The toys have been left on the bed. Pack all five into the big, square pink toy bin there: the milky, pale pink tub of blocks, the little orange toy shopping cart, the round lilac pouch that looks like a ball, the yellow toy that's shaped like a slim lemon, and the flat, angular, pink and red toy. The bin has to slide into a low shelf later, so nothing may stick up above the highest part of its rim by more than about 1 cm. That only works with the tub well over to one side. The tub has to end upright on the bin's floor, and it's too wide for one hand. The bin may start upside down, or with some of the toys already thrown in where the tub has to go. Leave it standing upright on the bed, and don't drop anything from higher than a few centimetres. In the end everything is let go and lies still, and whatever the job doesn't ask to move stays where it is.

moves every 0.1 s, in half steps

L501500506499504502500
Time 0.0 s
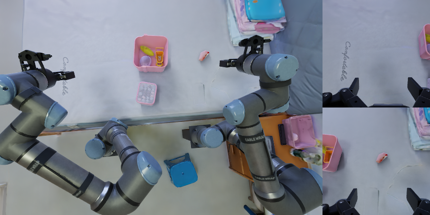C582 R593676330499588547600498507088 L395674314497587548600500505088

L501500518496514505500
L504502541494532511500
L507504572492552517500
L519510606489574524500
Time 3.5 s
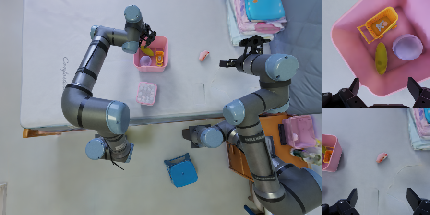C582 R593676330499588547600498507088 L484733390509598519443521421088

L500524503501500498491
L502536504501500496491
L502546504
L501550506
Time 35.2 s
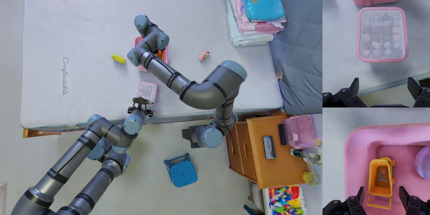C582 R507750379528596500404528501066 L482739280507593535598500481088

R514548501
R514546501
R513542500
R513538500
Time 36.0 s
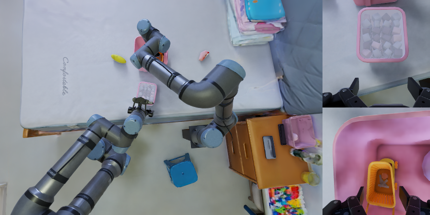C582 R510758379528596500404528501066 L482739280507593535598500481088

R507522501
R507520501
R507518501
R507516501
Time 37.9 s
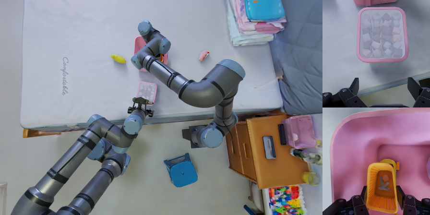C582 R511760379528596499404528500055 L482739280507593535598500481088

R500478503
R500484500
R500490500
R500492500
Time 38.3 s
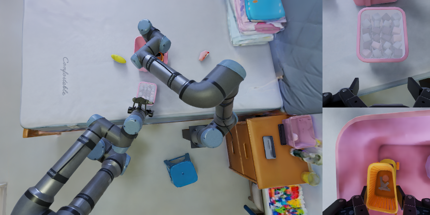C582 R511758379528596499404528500055 L482739280507593535598500481088

R499494502
R499496502
hold
hold
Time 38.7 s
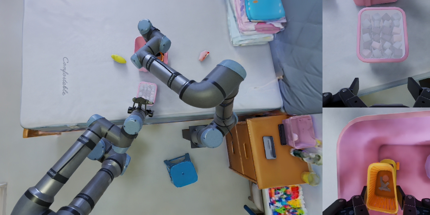C582 R511758380528596500404528500055 L482739280507593535598500481088

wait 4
R497500498500516500490
R492498497500530500490
R490498497502546501490
R488500496500554500490
R487500495500560500490
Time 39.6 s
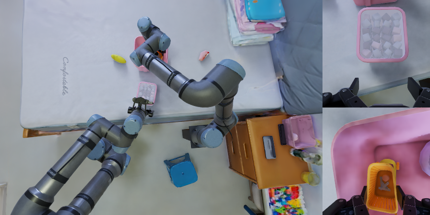C582 R510757379527596496405527516055 L482739280507593535598500481088

R487500495500562500490
R485498493500562500490
R485498493500562500490
R485500493500562500490
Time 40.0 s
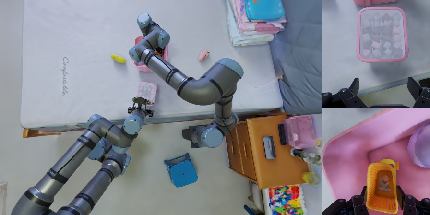C582 R508756379525596489412527539055 L482739280507593535598500481088

R487500495500564500490
R488502493500564500490
R489502491500564500490
R490504487499564502490
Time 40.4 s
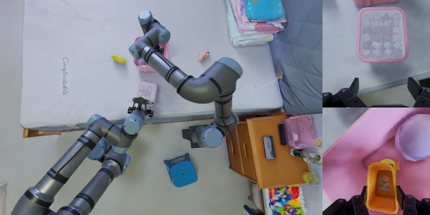C582 R506756378521596483426527561055 L482739280507593535598500481088

R491504483499564502490
R494506478499564502490
R495508473500564500490
R501508470500564500490
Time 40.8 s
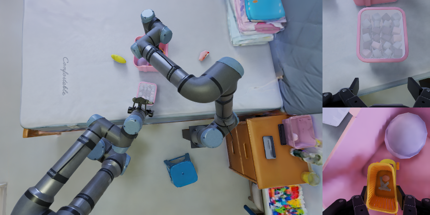C582 R505756375515596478444526579055 L482739280507593535598500481088

R502506468500564500490
R503508467500562500490
R503508467500562500490
R503508467500562500490
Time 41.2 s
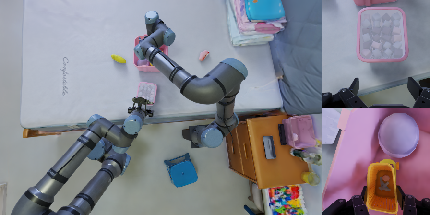C582 R505757372509597475467526591055 L482739280507593535598500481088

R503508467500564500490
R503508467500564500490
R503508467499564502490
R503514474499548502490
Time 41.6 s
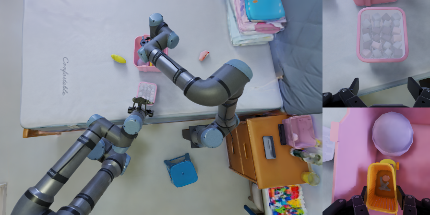C582 R505758368502597474491526596055 L482739280507593535598500481088

R501520483500534500490
R500520490500518500490
R501520496500510500490
R501514496500504500514
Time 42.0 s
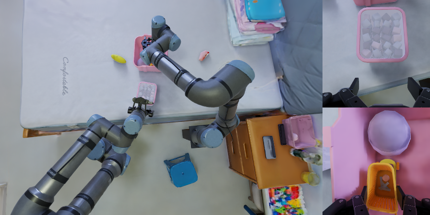C582 R505760366499597474501526597055 L482739280507593535598500481088

R501510498500502500509
R501508498500502500509
R501506498500500500509
R501506498500500500507
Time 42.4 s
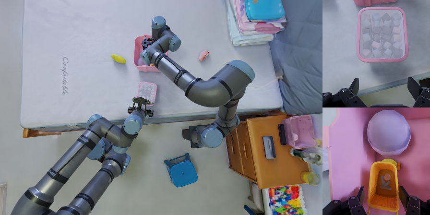C582 R505760366499597474502526597064 L482739280507593535598500481088

R501504498
hold
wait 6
R500482503
R501462506
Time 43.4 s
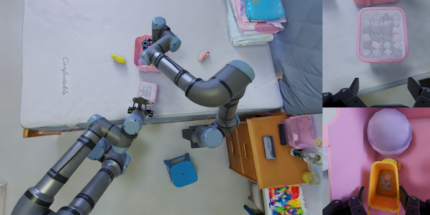C582 R506760366499597474502526597064 L482739280507593535598500481088

R500420510
R499380517
R500348520500500500512
R501328524500500500512
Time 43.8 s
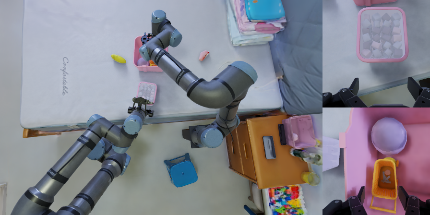C582 R505749367499596474502526596064 L482739280507593535598500481088

R501318524500500500524
R502358520500500500524
R504354518500500500514
R503396512502500501512
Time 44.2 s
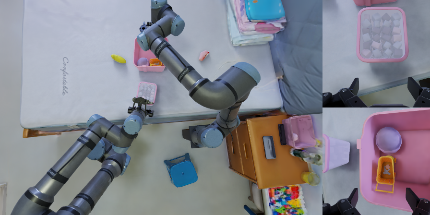C582 R506730370499596473502527596086 L482739280507593535598500481088

R501426508
R502454504
R500474503
R502486501
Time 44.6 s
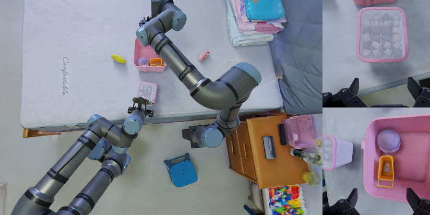C582 R506723371499596474502526596087 L482739280507593535598500481088

R502492501
hold
hold
hold
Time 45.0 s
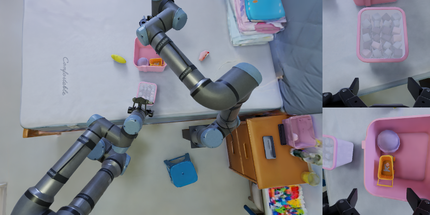C582 R506722371498597474502526597087 L482739280507593535598500481088

R498504499
R498504499
R498504499
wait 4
R498502499
R493504492499492502500
R488510483498480506500
R482516471497466510500
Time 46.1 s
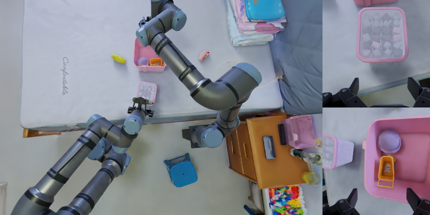C582 R505723370499596474499526596087 L482739280507593535598500481088

R475522457498452516500
R469524445497438520500
R465528434497428526500
R462532425498418529500
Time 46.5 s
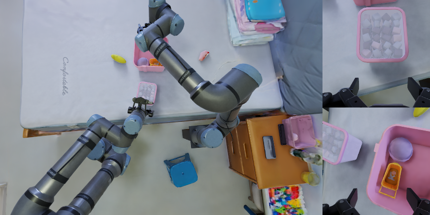C582 R502727364498596472474526593087 L482739280507593535598500481088

R461536416498410532500
R461538411497406533500
R462540406498402534500
R466540404497402536500
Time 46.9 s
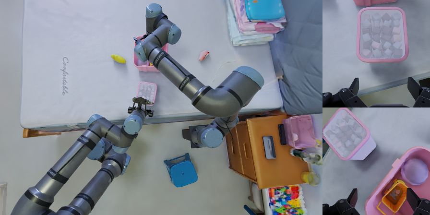C582 R497731354496595470438521575087 L482739280507593535598500481088

R468540404497404536500
R473538408498408534500
R477536413498414534500
R482532420499424530500
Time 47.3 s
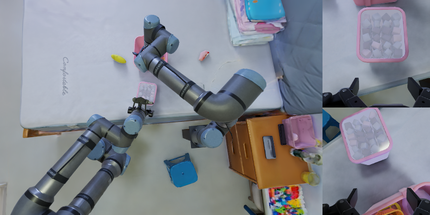C582 R493736342495594467412511545087 L482739280507593535598500481088

R486526430499434527500
R490520444498446522500
R494514459499460517500
R495508473500474510500
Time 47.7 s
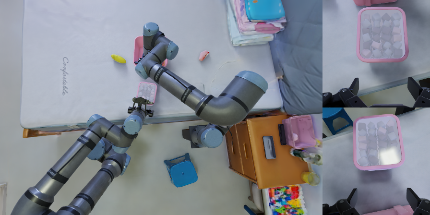C582 R492739335494593465403502523087 L482739280507593535598500481088

R497504485499486507500
R499502492500492503500
hold
hold
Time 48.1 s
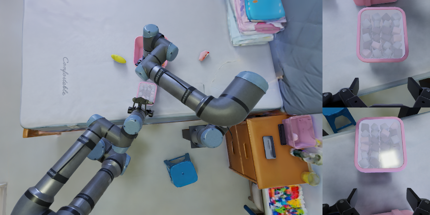C582 R492740334494593464402501518087 L482739280507593535598500481088

hold
hold
hold
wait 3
R500510497500500500480 L500512503500500500480
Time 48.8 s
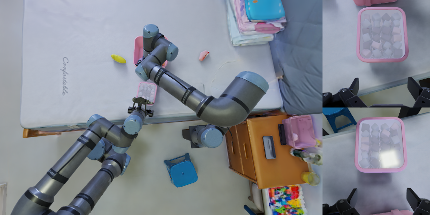C582 R492740334494593465402500518087 L482739280507593535598500481088

R498522493500500500480 L502524507500500500480
R498522493500500500480 L502524507500500500480
R497530490 L504532508
R497534490500500500473 L504534508500498500471
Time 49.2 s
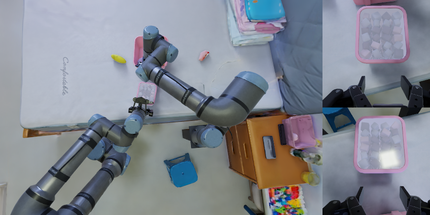C582 R492742333494593465402500518067 L482741281507593535598500481068

R497532490500500500479 L504532508500498500479
R497534490500500500460 L504532508500498500460
R497534490500500500460 L504532508500498500460
R497534490498500499472 L504532508500500500471
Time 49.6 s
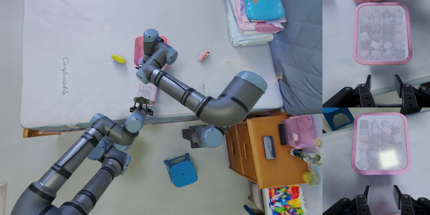C582 R491745332494594465402500518040 L482745282506593535598500482041

R498526493498500499480 L503526505500500500480
R499524492498500499493 L502524507500500500492
R497522490 L501522508
R499522489 L501522508
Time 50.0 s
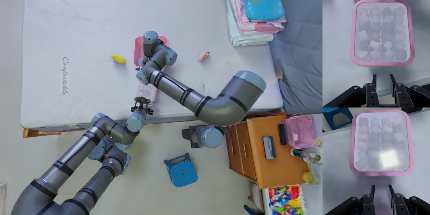C582 R491748331494593465402500517027 L483748283507593535598500482027

R497522488 L501520511
R497522488 L503520510
R497520488 L503518510
R497518490 L501516508
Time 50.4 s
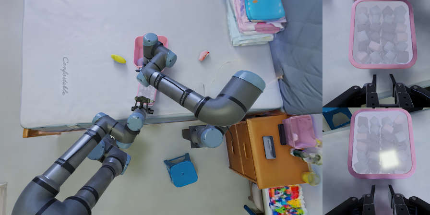C582 R491750330494593465402500517027 L483750284507593535598500482027

R497516490 L501514508
R498514493 L501512506
R498512493 L501510506
R499510492 L501508506
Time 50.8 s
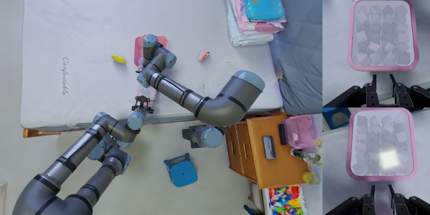C582 R491752329494593465402500517027 L483751285507593535598500482027

R499510492 L499508507
R499508492 L499508507
R499508492 L499508507
R499506492 L501506506
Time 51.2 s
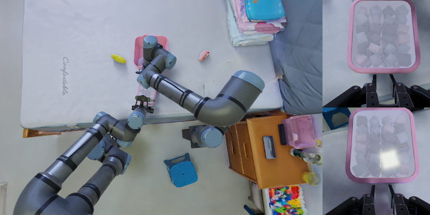C582 R491753328494593465402501517027 L483752286507593535598500482027

R498506493 L501506506
R496504492 L501504506
R496502492 L502504507
R497502490 L501502508
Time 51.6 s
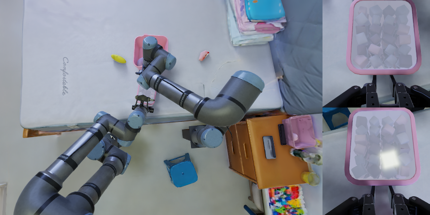C582 R491753327494593465402501517027 L483753286506593535598500482027

R497500490 L501500508
R497500490 L503500510
R497500490 L503498510
R498500493 L503500510
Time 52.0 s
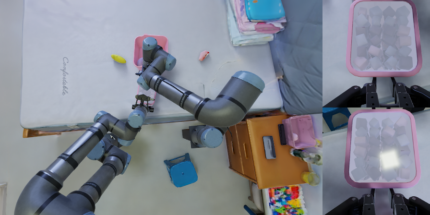C582 R490753326494593465402501517027 L483753287506593535598500482027

R499500494 L502500507
R498500496 L501498506
R498500496 L501498506
R498500496 L501496506
R498500496 L501496506
R498500496 L501496506
R498500496 L501496506
R498500496 L501496506
R499486494 L501482506
R498472493 L501468506
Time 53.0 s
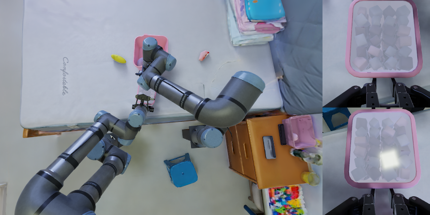C582 R491753326494594465402500518027 L484753287506594535598500482027

R505454497499512502500 L496450512500510500500
R513442500499522502500 L488436519503522500500
R520432503499534502500 L482426526503534500500
R525426504497542500500 L477420533503542500500
